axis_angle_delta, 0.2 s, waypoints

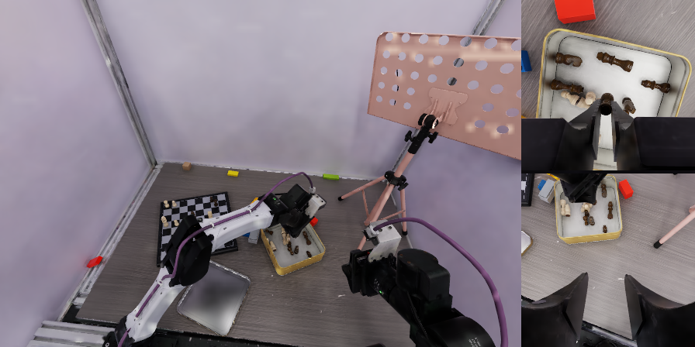R 183 -239 266, 80 29 -52, 34 -94 0, 45. L 378 -129 89, 37 -48 -79, -78 -63 2, 12. Camera -89 -22 828, 71 5 -71, 9 -100 3

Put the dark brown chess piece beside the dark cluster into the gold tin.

right position: 0.0 0.0 0.0; rotation: -0.44 0.87 -0.21 0.1; gripper: 4.5
left position: 0.4 -0.1 -1.4; rotation: -0.21 -0.47 0.86 2.6; gripper: 0.0
